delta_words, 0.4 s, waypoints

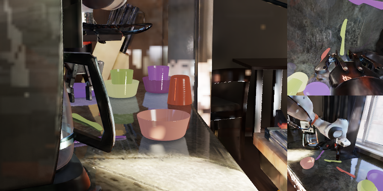R -166 215 1092, 4 100 -6, -82 0 -57, 47. Camera 271, 0 19 98, 100 0 0

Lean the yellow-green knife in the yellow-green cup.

R left 7 down 45 near 6 tipaway 2 tipleft 1 close 1
